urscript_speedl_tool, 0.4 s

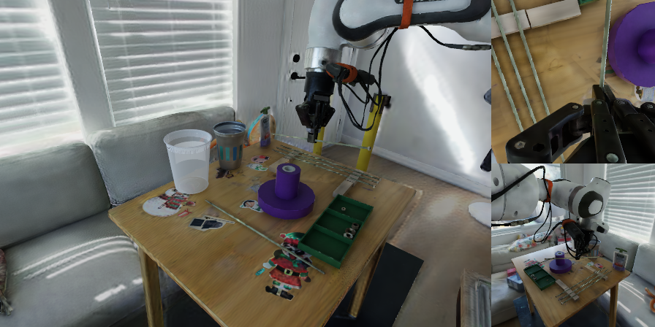R 181 301 692, -6 96 -29, -81 -22 -55, 5. Camera 424, 1 48 88, 100 -2 0

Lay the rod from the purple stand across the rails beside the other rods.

speedl(in_tool([-0.020, -0.051, 0.096, 0.33, -0.31, -0.33]), a=5)
rq_move(255)
